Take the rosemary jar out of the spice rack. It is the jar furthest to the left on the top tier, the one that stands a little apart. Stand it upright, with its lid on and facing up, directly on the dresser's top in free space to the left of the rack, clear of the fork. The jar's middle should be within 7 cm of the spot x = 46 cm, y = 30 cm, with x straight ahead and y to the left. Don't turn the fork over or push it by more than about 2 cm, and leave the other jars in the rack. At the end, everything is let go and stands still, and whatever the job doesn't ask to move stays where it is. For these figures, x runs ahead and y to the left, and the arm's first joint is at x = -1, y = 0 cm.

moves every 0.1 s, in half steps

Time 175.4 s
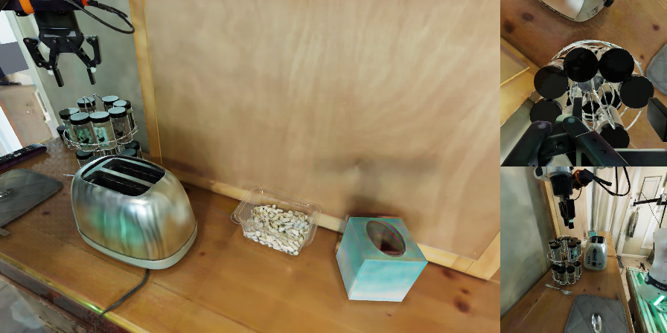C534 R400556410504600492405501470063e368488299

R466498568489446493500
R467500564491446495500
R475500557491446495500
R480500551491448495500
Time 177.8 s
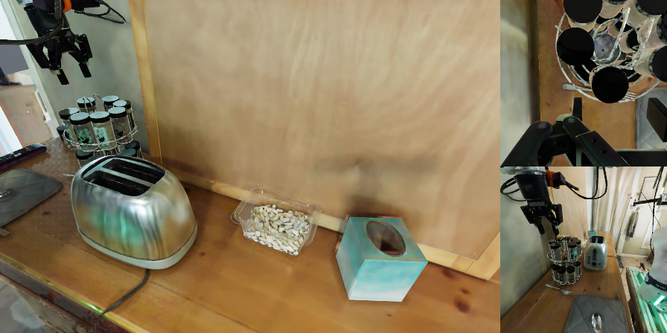C534 R389560429518598491460499408063e369491315

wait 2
R503514495500502500500
R507530489500504500500
R513552487500508500500
R516570482500510500500
R517574480500512500500
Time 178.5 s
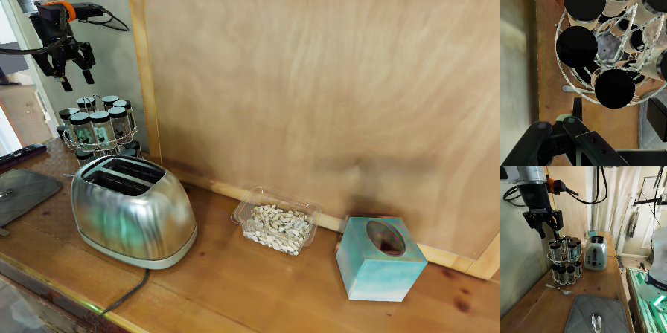C534 R389565430518598491460499408063e369491316

R517572480500512500500
R516560482500512500500
R513550481502510499500
R511538483502508499500
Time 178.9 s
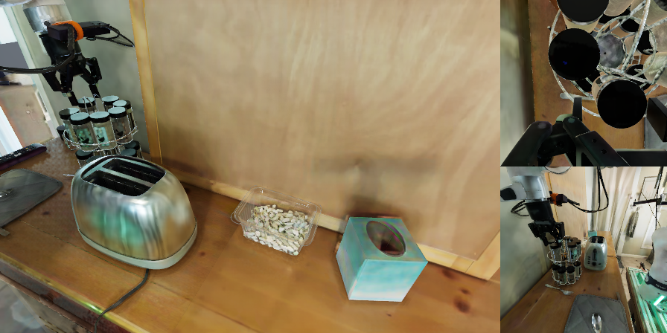C534 R391575429518598490458498409063e370491317

R510528484502508499500
R508520485503508500500
R508514485503508500500
R507510486503508500490
